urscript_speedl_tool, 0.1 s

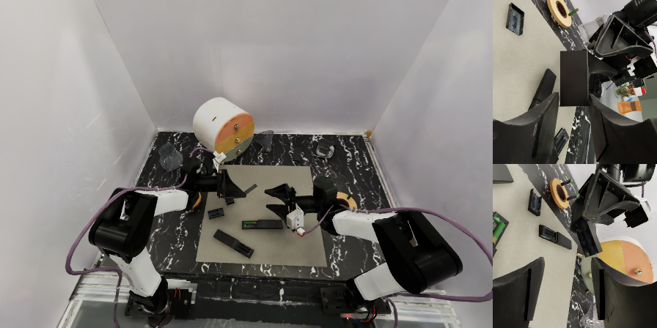R 59 664 366, -99 12 3, -10 -89 45, 56. L -35 664 398, 99 13 11, 17 -83 -52, 33. Camera 817, -2 78 62, 100 3 0

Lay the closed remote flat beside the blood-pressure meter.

speedl(in_tool([-0.017, -0.056, 0.020, 0.13, -0.18, 0.64]), a=5) # right
rq_move(93) # right
speedl(in_tool([-0.032, -0.034, -0.003, 0.13, -0.29, 0.60]), a=5) # left
rq_move(203) # left
